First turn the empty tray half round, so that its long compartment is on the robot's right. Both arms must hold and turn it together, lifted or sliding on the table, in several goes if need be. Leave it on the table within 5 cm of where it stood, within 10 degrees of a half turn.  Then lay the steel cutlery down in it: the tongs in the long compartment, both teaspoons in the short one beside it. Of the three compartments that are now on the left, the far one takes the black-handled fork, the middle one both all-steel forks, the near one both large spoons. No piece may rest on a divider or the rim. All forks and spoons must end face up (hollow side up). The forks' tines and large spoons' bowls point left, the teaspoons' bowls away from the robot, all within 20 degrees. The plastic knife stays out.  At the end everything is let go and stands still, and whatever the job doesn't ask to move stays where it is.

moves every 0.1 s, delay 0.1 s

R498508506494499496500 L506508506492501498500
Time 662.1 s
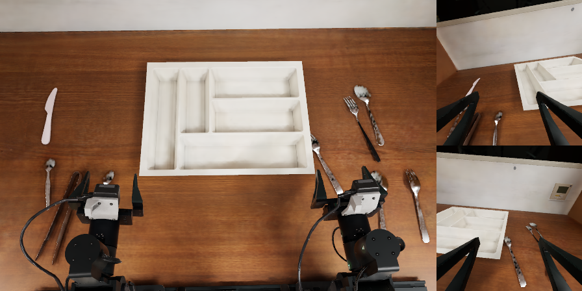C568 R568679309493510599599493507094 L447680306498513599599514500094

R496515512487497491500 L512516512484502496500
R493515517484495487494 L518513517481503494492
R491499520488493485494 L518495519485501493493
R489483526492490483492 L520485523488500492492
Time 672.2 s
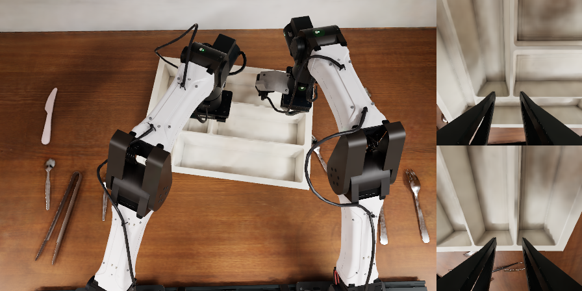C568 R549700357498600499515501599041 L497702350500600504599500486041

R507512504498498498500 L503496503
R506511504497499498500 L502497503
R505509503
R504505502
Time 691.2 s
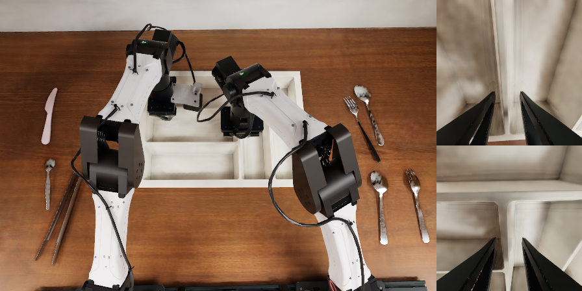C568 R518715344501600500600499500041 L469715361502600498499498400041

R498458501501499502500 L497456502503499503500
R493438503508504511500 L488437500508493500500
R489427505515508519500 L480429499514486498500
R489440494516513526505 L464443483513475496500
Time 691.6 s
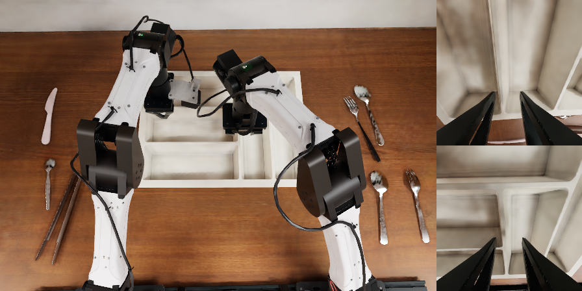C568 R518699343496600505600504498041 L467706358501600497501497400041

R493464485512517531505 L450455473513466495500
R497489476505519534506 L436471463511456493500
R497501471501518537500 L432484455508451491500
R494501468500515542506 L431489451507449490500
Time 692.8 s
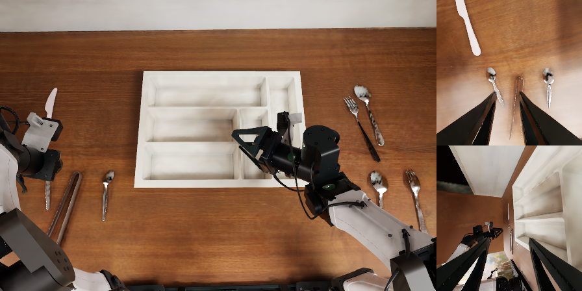C568 R513678325413519546522598501065 L400702315500596528600503491037

R491512465491480521500 L481523490505483495500
R483511470491482514500 L495514498503492496500
R476510476491485509500 L500507500502496497500
R481510484492490504500 L499500500502497499500
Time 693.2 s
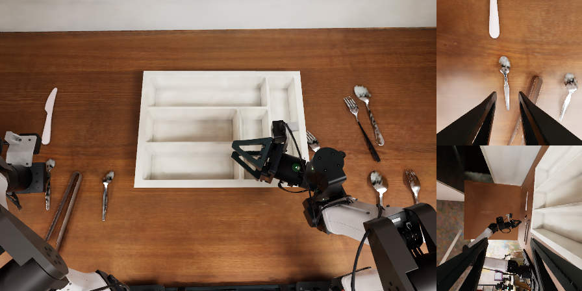C568 R509675317405499533501600506068 L396708312500595530600499504037

R488513489492493501500 L497497500502497500500
R495513495494496499500 L498498499502497500500
R495513496495497499500 L498498499502497500500
R495513496496497499500 L498497499
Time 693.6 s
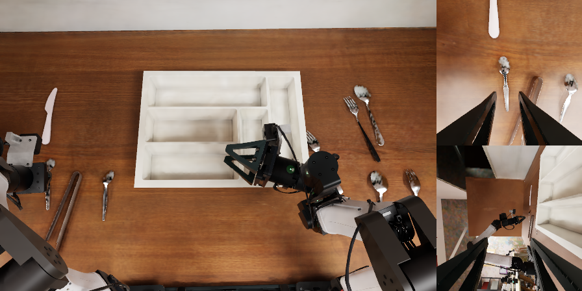C568 R507675316405498530499600503068 L396709312500595531600499505037

R496513496496497499500 L498496500
R498510497497497499500 L498496501
R498505497 L499496501
R499502498 L499496500
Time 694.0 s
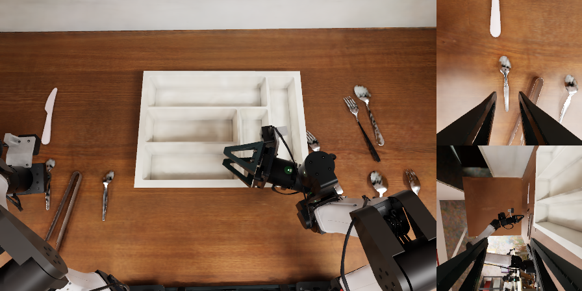C568 R506678315404500528500600499068 L396709312500595532600498507037

L499496500
L499497500
hold
hold
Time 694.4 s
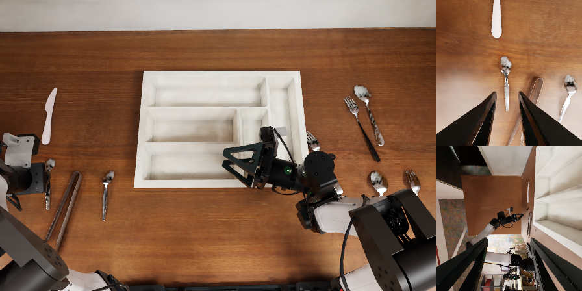C568 R506678315404500527500600499068 L395708312499595532600499507037

hold
L500511501499499500500
L500522501499497499500
L502530500498496498500
L504536498496496497500
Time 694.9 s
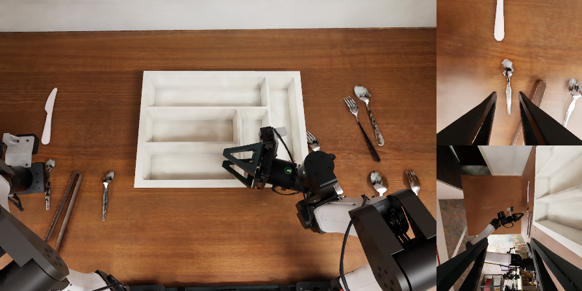C568 R506678315404500527500600499068 L394710314496593536600501509037

L505536497495498496500
L504532497495499497500
L503526498496499498500
L503522498496500499500
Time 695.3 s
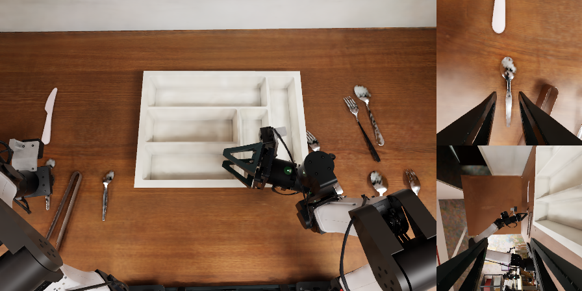C568 R506678315404500527500600499068 L394718314496593535599500511037

L503518497496500498500
L503515497496500498500
L503513498496500498500
L504512498496500498500
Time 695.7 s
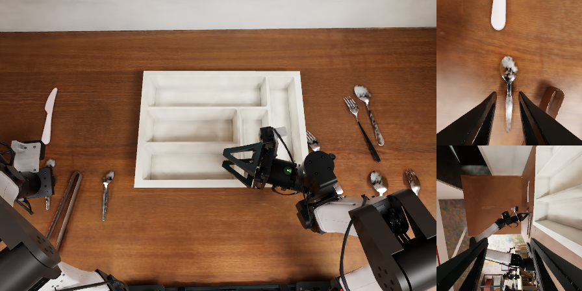C568 R506678315404500527500600499068 L394719314496594535599500511037

L504512498496500498500
L504512498496500499500
L502509498497500499500
L502507498
L502507498
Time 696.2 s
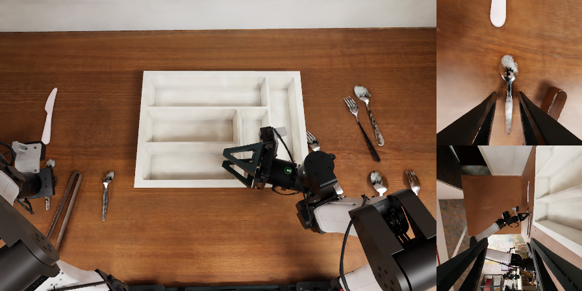C568 R506678315404500527500600499068 L394720313497594534599499512037

L502506498
L502506498498500499472
L502506498498500499472
L504506498498501498488
L506505498498501498500
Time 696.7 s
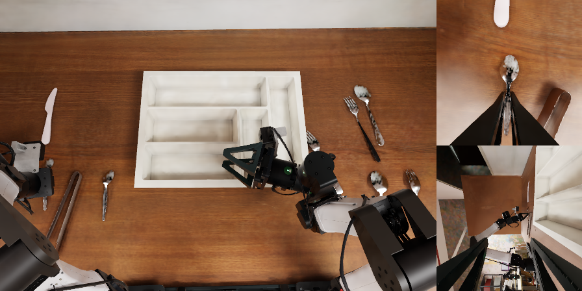C568 R506678315404500527500600499068 L393720313495594534599501512010

L505505498498501498500
L505505498498501498500
L505505498498501498489
L505505498498501498489
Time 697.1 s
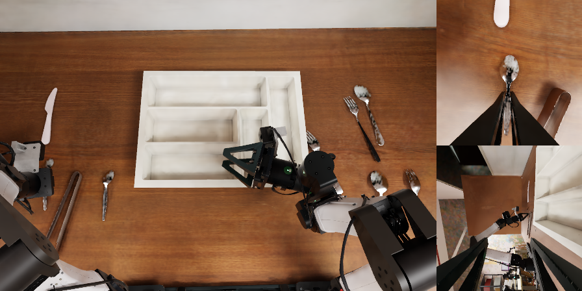C568 R506678315404500527500600499068 L393720313495594534599501512010

L506505498498501498490
L506505498498501498491
L506505498498501498491
L505485499
L504465499500501499491
L506439504505499501491
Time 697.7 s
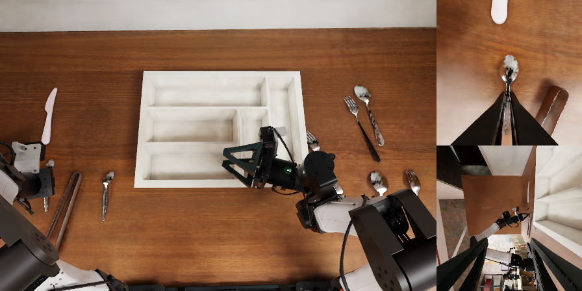C568 R506678315404500527500600499068 L396720311500596528599496513010

L505415511512498505491
L521413522526493502491
L543425525535489496491
L569450520537489482491
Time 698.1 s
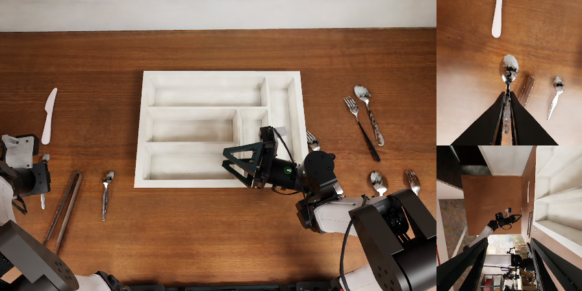C568 R506678315404500527500600499068 L402699313495589544598497517010

L584468514534490470491
L588475513530494461491
L590475511527497455491
L590474510521502451491
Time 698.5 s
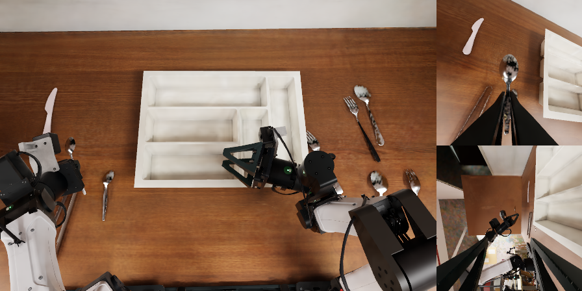C568 R506678315404500527500600499068 L427693318514568572591463518010

L591476507515507448491
L591477506508512447491
L590480502501516446491
L587482499493521448491
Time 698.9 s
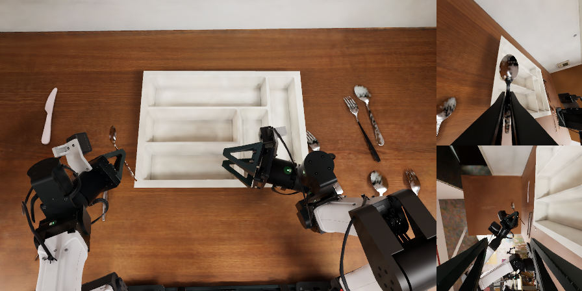C568 R506678315404500527500600499068 L456687323548538579565424497009

L583488497486524451491
L580488496482527457491
L577487494479529462491
L572484494480529469491
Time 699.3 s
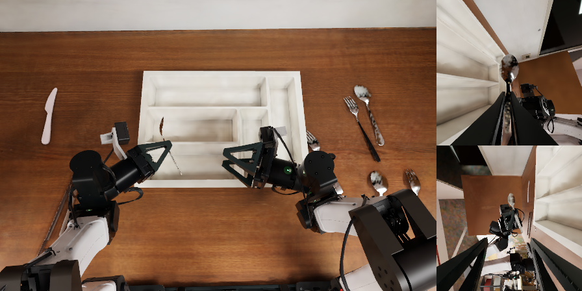C568 R506678315404500527500600499068 L483685324580516558524403493009

L568476498483529474491
L556476501490520483491
L545482500494513490491
L534486500499506495491
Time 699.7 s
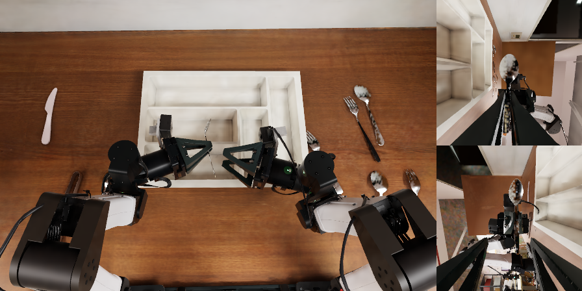C568 R506678315404500527500600499068 L503683322594505535503400505009

L528486504503501497491
L516486507505498498491
L507485509506498498491
L502485510506498498491
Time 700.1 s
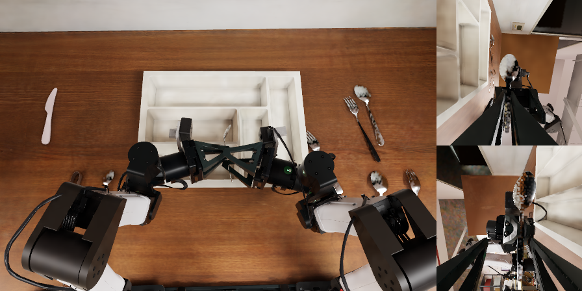C568 R506678315404500527500600499068 L509683321595504532502400507009

L502485509506499498491
L502484508506499499491
L502484507506499499491
L501486505505499499491
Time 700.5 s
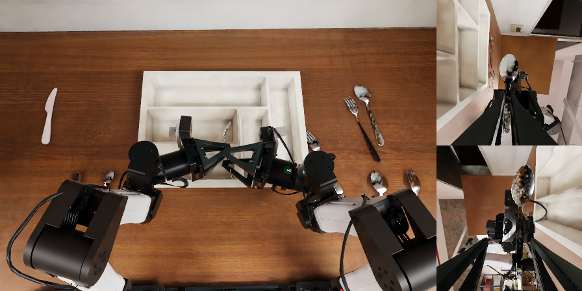C568 R506678315404500527500600499068 L510682323594503533501400506009

L501489501504500499491
L501491500504500499491
L500492500503500500491
L500494500
